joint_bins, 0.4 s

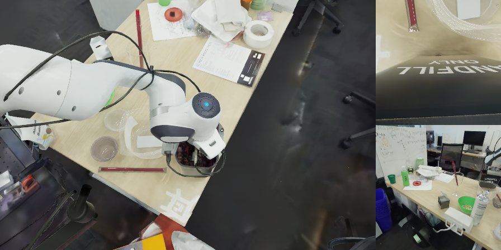R joints -35 62 -4 -71 9 129 9, 582 -437 28, 0 10 -100, 81 59 6, 59. Camera 331 -630 845, 34 30 -89, 67 -75 1

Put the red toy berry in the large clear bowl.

129 127 127 126 130 130 127 44
